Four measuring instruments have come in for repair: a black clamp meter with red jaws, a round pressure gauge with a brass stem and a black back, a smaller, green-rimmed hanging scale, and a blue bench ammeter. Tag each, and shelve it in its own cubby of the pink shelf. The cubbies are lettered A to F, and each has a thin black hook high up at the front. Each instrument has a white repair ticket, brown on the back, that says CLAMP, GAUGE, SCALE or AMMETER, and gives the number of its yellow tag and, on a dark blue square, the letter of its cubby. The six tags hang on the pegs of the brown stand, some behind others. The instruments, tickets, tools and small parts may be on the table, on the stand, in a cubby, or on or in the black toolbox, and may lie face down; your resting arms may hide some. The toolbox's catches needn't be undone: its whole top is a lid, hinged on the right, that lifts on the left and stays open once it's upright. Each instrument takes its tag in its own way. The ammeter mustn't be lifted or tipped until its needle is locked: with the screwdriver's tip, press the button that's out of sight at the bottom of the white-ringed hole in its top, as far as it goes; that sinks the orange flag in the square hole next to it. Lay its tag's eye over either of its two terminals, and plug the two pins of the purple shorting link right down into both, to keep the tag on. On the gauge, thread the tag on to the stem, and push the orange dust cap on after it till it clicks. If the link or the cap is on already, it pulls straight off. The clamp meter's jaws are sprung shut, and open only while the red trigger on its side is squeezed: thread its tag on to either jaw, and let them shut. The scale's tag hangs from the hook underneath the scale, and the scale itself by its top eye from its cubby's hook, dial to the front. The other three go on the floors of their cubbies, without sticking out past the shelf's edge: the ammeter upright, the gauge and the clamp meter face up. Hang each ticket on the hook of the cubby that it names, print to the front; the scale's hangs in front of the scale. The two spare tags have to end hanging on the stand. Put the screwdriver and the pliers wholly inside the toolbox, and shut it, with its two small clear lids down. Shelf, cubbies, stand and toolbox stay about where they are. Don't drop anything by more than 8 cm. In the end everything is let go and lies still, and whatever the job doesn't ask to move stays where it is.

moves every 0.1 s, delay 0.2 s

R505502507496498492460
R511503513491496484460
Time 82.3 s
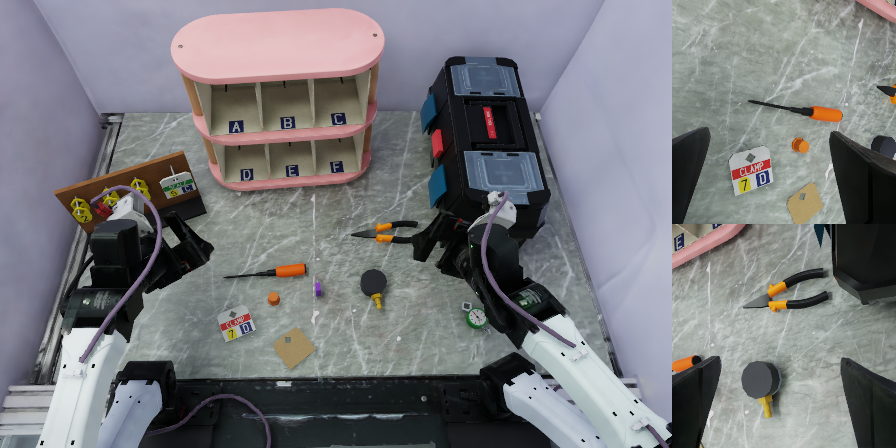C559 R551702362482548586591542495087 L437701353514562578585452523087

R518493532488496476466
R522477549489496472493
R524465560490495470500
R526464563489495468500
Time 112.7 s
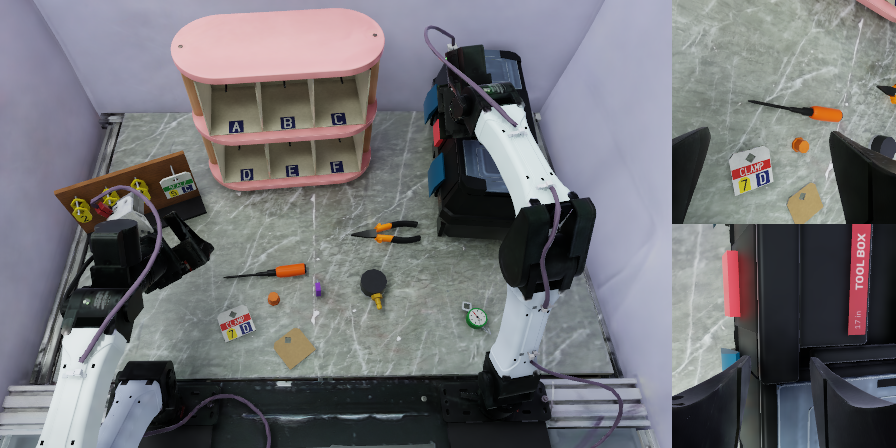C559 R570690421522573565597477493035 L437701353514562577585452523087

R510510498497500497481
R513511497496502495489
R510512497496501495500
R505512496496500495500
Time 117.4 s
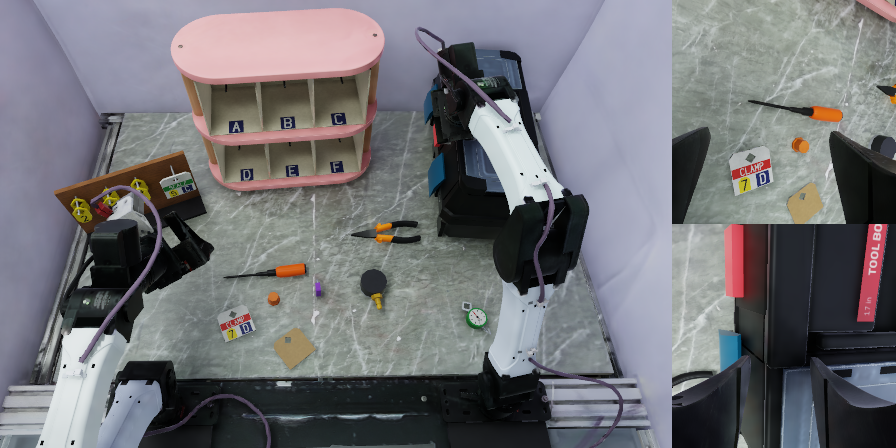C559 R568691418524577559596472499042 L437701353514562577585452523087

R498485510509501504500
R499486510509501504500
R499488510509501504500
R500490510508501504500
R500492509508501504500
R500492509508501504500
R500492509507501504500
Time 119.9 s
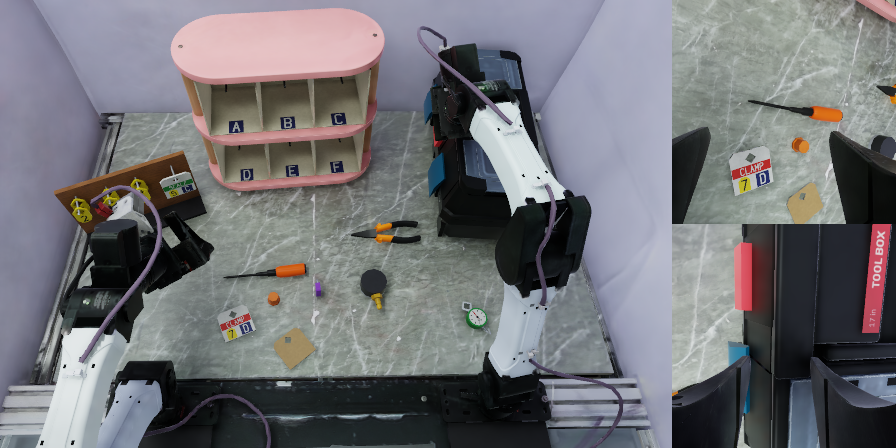C559 R567691420521575563597476497042 L437701353514562577585452523087

R502495500
R502495500
R501495500
R501495500
R501497500
R501498500
R501498500
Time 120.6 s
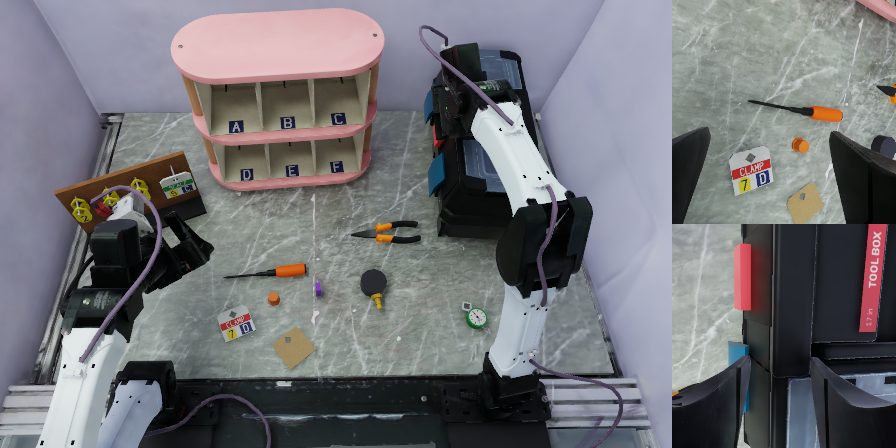C559 R567690420520574564597476497042 L437701353514562577585452523087

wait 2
R502499501
R503499502
R504500503
R504500504501500499500
R503503504
R502505504
R502507504
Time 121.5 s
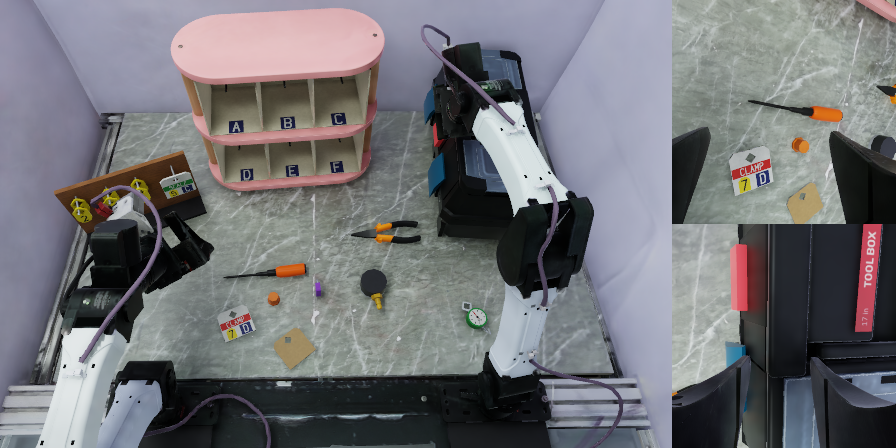C559 R568690420521574564597476496042 L437701353514562577585452523087

R502510503
R502514502
R502515501
R502513501
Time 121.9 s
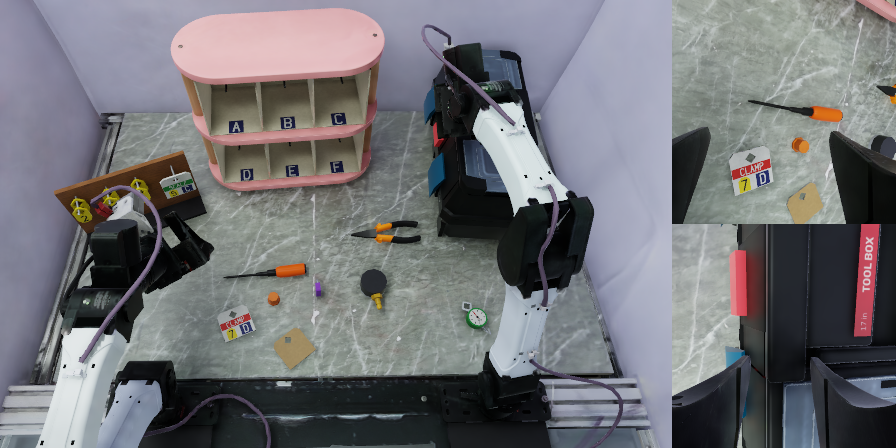C559 R568690421521573565597476496042 L437701353514562577585452523087

R502512501
R502512501
R502512501497499499500
R501512500497499498500
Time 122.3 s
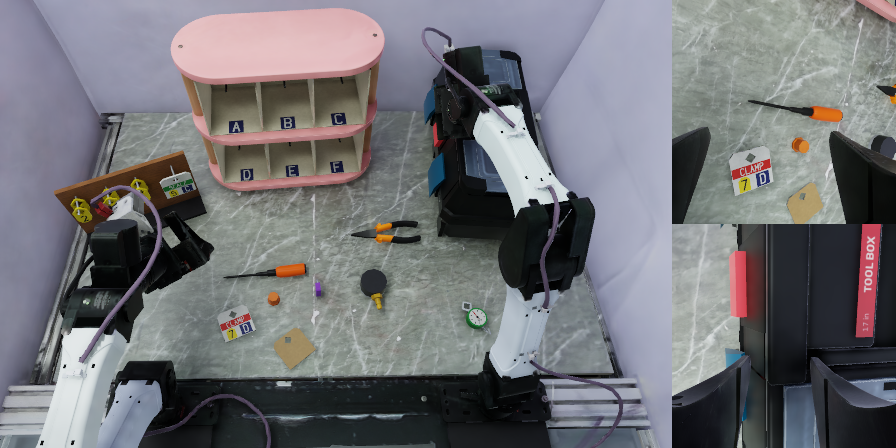C559 R568690421521572566597477495042 L437701353514562577585452523087

R501512500497499499500
R500512500497499499500
R500511500
R499509501
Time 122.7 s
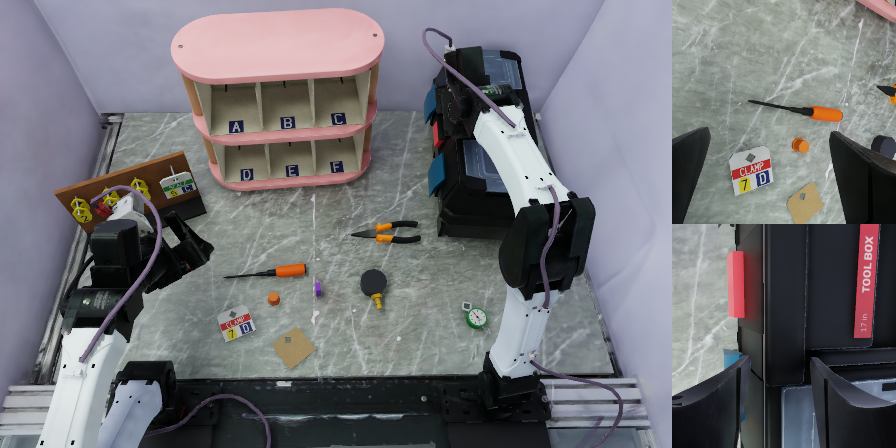C559 R569691421521573565597476495042 L437701353514562577585452523087

R499507502
R499506502
R499506501
R499504501
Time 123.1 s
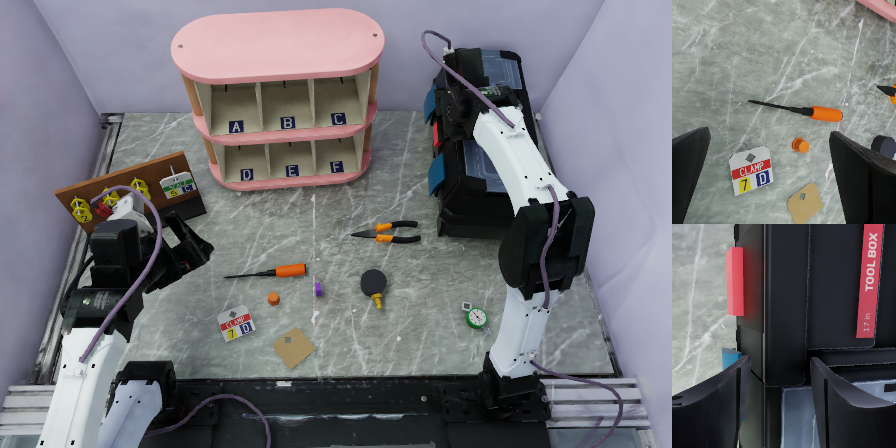C559 R569692421521573565597476496042 L437701353514562577585452523087

R499502501
R499502501
R498502500500500500473
R496502500500500500473
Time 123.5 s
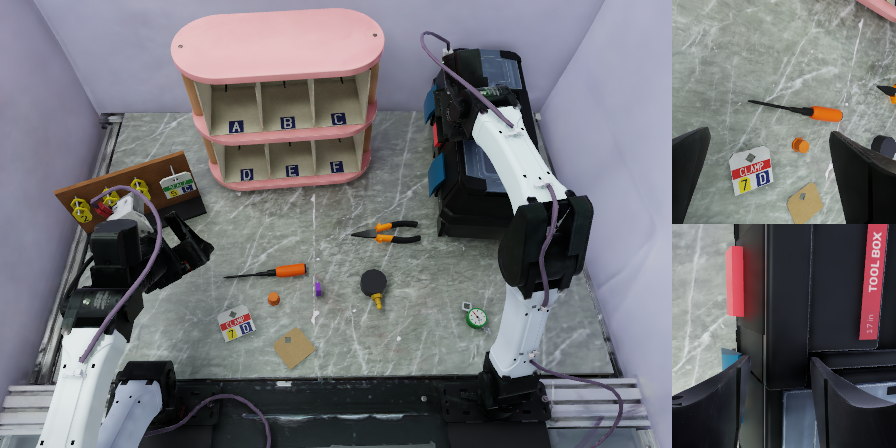C559 R569693421521574564597475496042 L437701353514562577585452523087

R494502500500500501465
R493502500499499501467
R494502500499499501467
R495502500500499501467
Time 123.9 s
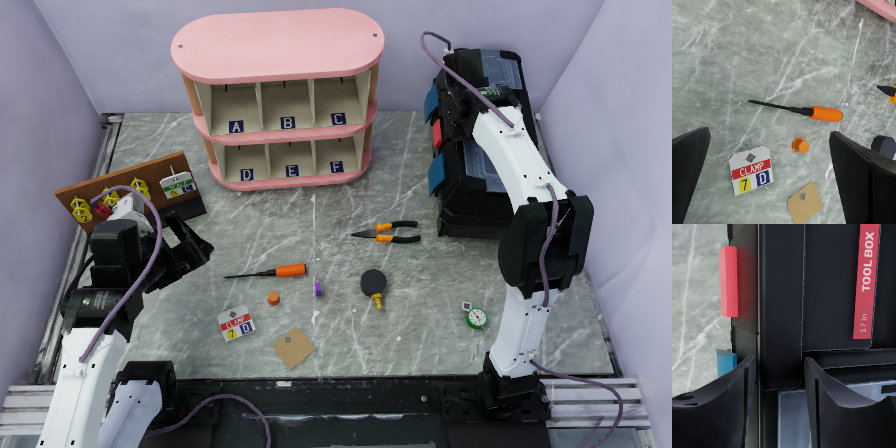C559 R570693421523573564596474495034 L437701353514562577585452523087

R495502500
R495502500
R495502500
R495502501
R495502500
R495502500
R495502500
R495503500
R495502500
R495504496498499501490
R495506491497499501490
R495507487496498501490
R496509482494498501490
R497510478493498500490
R497512474491497500490
R498513469489497500490
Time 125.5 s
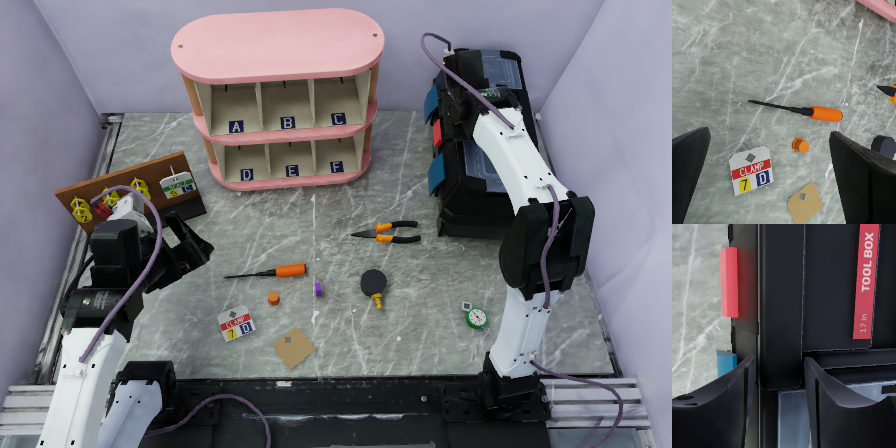C559 R570692421522572566596474496034 L437701353514562577585452523087

R498515465487497499490
R499517460485497499490
R499519456483497499490
R499518457483497499490
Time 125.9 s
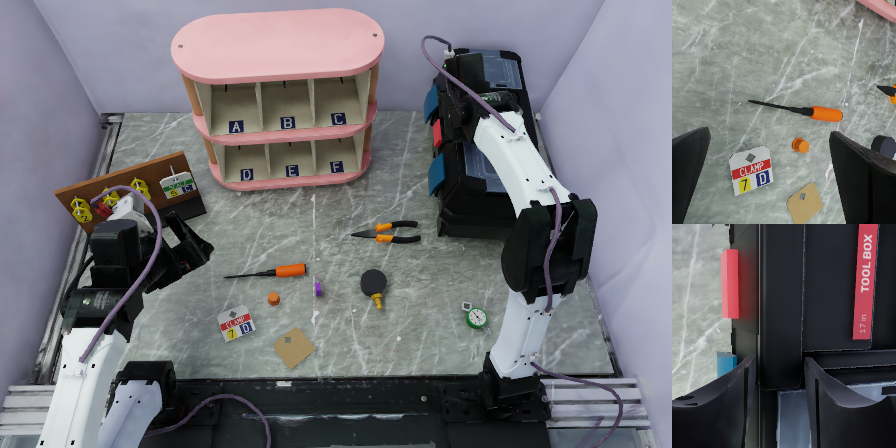C559 R570692421522570568597474496033 L437701353514562577585452523087

R499519454481497499490
R500520451480497498490
R500521448479497498490
R501522445478497498490
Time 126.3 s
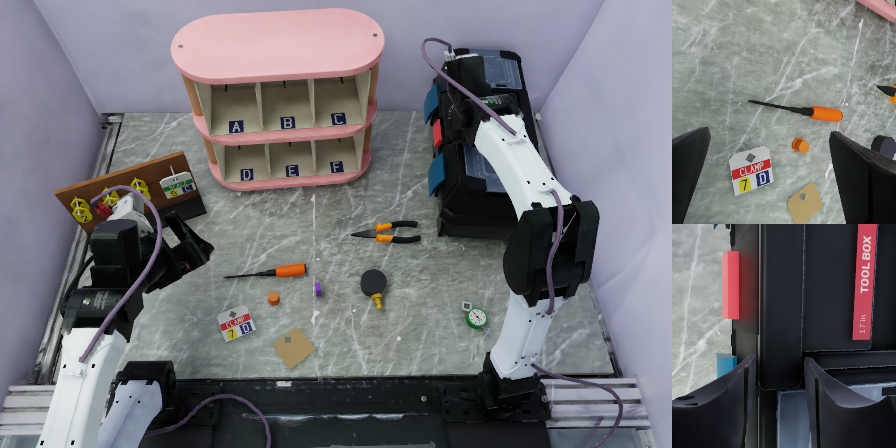C559 R570692421521569569597474496033 L437701353514562577585452523087

R500523443477497498490
R501524442476497498490
R501524443476497497490
R501524445476497497490
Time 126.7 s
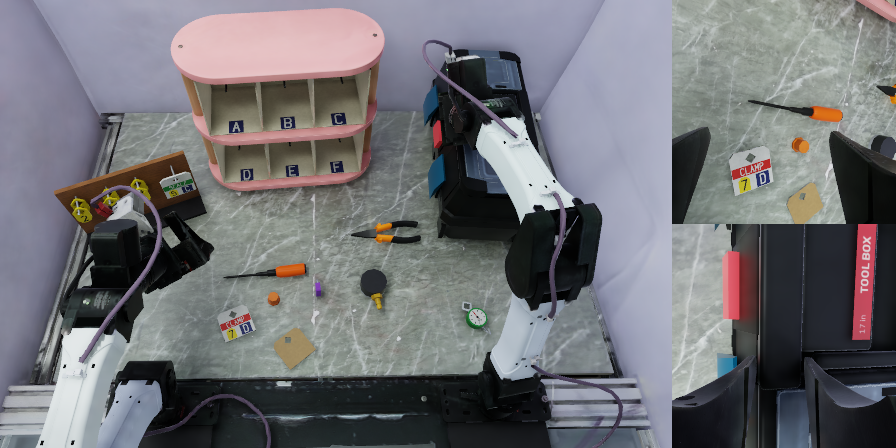C559 R570692420520569569597475497033 L437701353514562577585452523087

R501524446476497497490
R501524446476497497490
R501524446476497497490
R501524446476498497490
R501524446476498497490
R501524446476498497490
R501524446476497497490
R502525444475497496490
R502526441474497496490
R503528439473498496490
R504529436471498496490
R504529437471498495490
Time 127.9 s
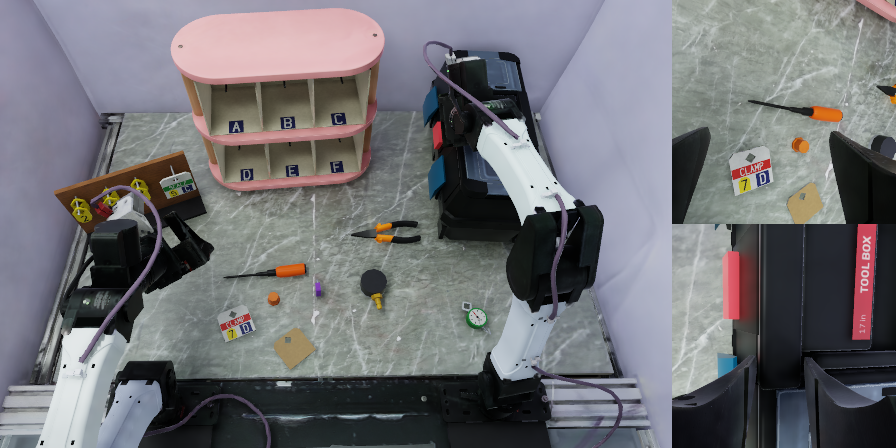C559 R570692419520569569597475497033 L437701353514562577585452523087

R504529438472498495490
R504529438472498495490
R504529438472498495490
R504529438472498495490
R504529438472498495490
R504529438472498495490
R504529438472498495490
R504530435470498495490
R504531432469497495490
R505531432469497495490
R504531433469497495490
R504531433469498495490
R504531434470498495490
R505532432468498494490
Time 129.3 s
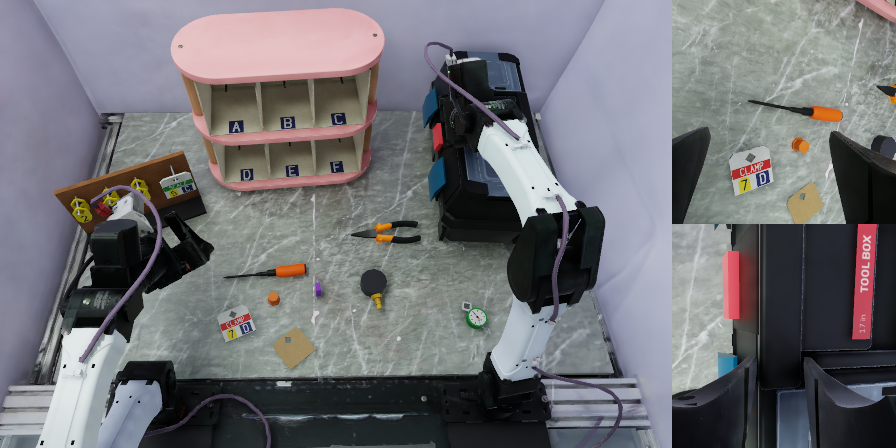C559 R570692418519570569597475498033 L437701353514562577585452523087

R505532432468498494490
R505532432468497494490
R505532432468498494490
R505532432468498494490
R505532432469498495490
R505532432469498494490
R505532432468498494490
R505532432468498494490
R505532432468498494490
R505532432468497494490
R505532432468497494490
R505532432469498494490
R505532432469498495490
R500500500500500500490
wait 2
R498502497
R496502492497499500490
R496503487496499500490
R496503483495499500490
R497504478494499499490
R497504478494498499490
R496504474493498499490
R495505471491498499490
R495505469490498499490
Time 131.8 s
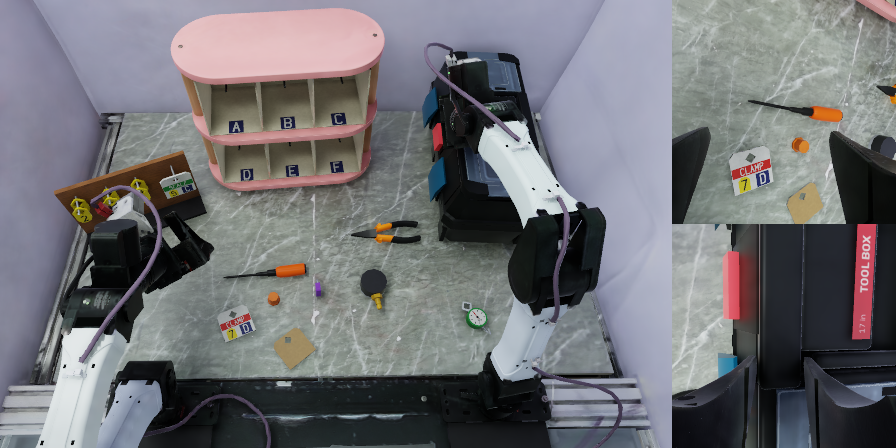C559 R569692418519569570597475498033 L437701353514562577585452523087

R495506466489498499490
R494506463489498499490
R494506460488498499490
R493506460488498499490
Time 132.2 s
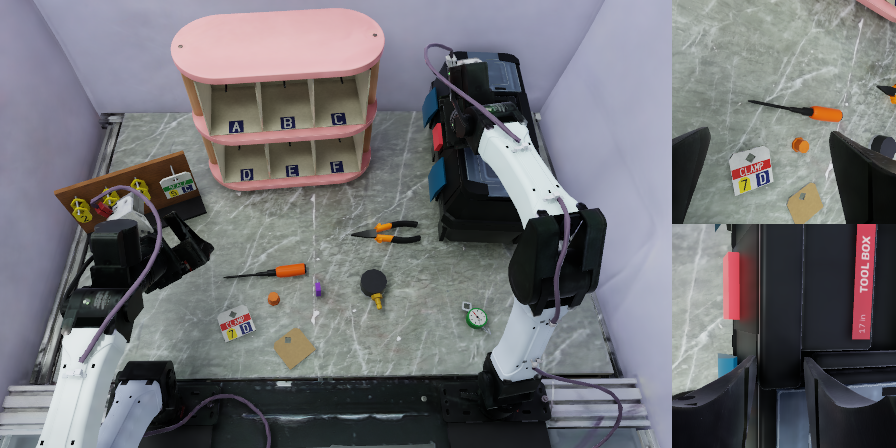C559 R569692418519569570597475498033 L437701353514562577585452523087

R493506461488498499490
R494506462487498499490
R494506463487498499490
R494506463487498499490
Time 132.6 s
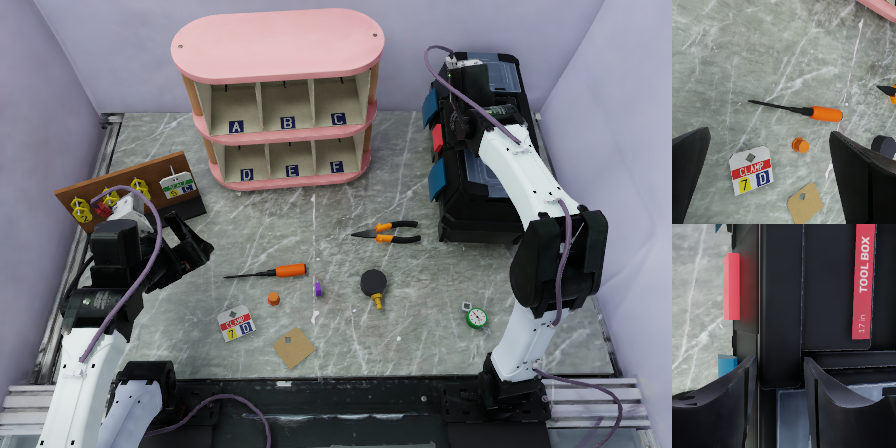C559 R569692417519568571597475498033 L437701353514562577585452523087

R494506463488498499490
R494506463487498499490
R494506463487498499490
R494506463487498499490
R494505469489498499490
R495504475491498499490
R495504475491498499490
R496504478492499499490
R496504481493499499490
R496504484494499499490
R496504484494499499490
R496503487495499499490
R497503490496499500490
R497503493497499500490
R497502495
R497502495
R497502495
R497502494
R497502494
R497502495
R497502495
R497502495
R497502495
R497502495
R498502495
R498502495
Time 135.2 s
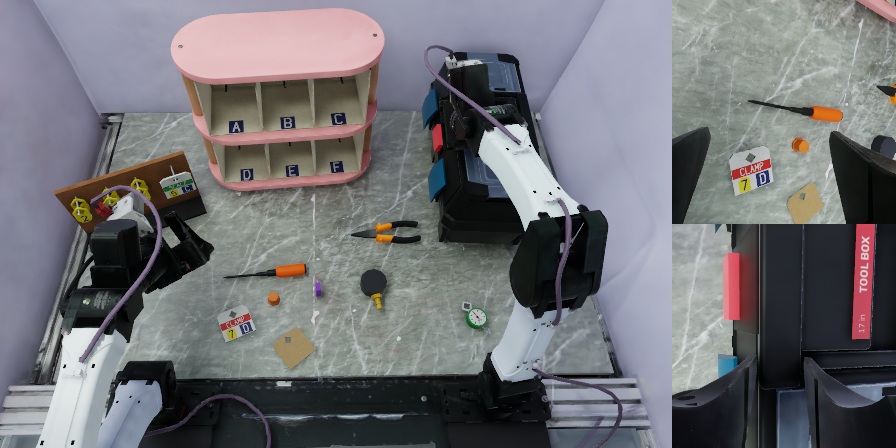C559 R569692417519569570597475498033 L437701353514562577585452523087

R498502495
R500496498499501499490
R503490501500502498490
R504484503500504498490
R506479506502505497490
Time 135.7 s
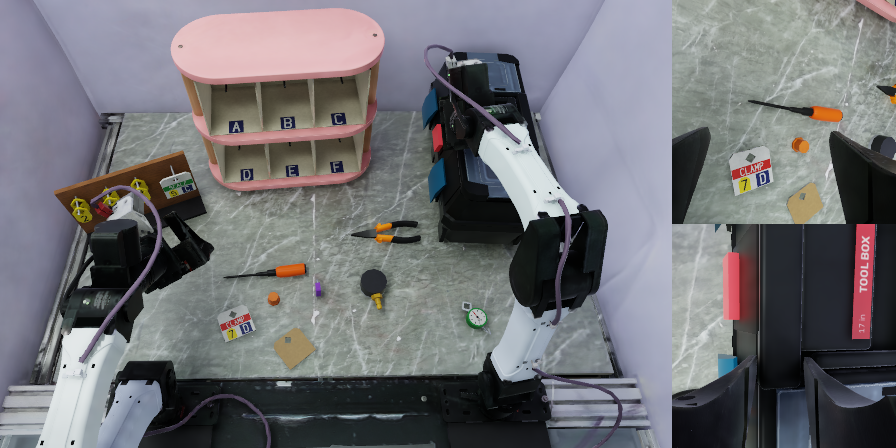C559 R569692417520570569597475498033 L437701353514562577585452523087

R511471507504505501490
R517463508507504505490
R523454508510504510490
R528445507512503516490
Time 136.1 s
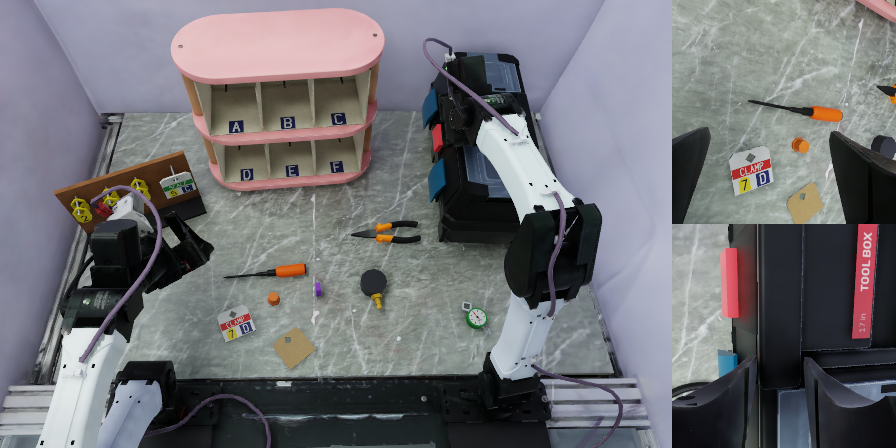C559 R569692417521573565597475497033 L437701353514562577585452523087

R534441506514502520490
R539440506515502522490
R544442505516503523490
R549443504517504522490
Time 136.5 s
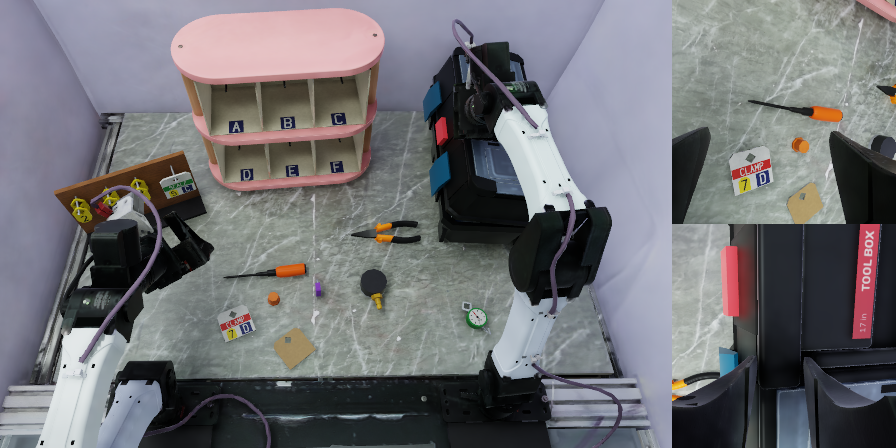C559 R574685417504576565600496498032 L437701353514562577585452523087

R552453502515507519490
R554464501513509515490
R556473500510510511490
R560481498508512509490
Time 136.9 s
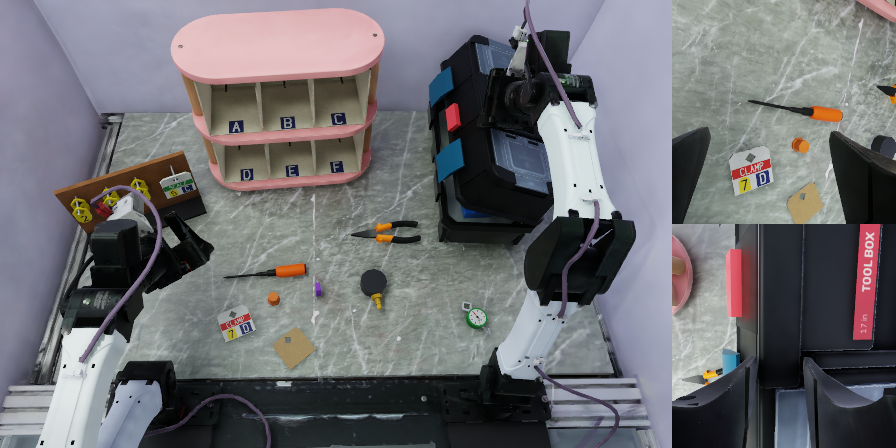C559 R580678417488572569598518498032 L437701353514562577585452523087

R563487496505513507490
R566494494502515504490
R567499492500518500514
R568505490497520495505
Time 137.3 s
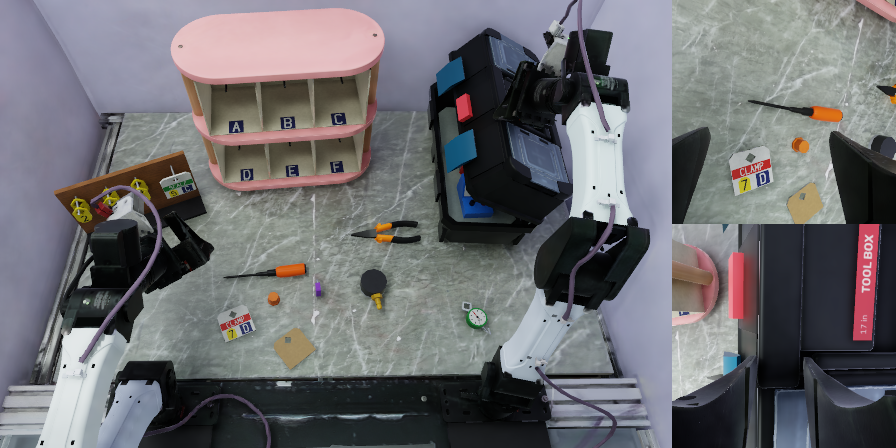C559 R586673417478566572594533499032 L437701353514562577585452523087

R571507487495525490500
R573508484494527485500
R579508479494535478500
R588507474494542472500
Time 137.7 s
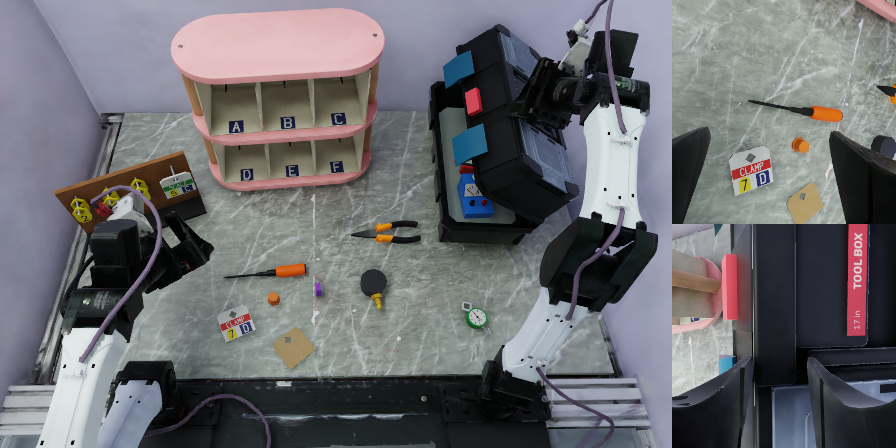C559 R591671416480564574593537494038 L437701353514562577585452523087

R595506473497549468494
R597508475499552466494
R593511481499548471495
R589514486499544477500
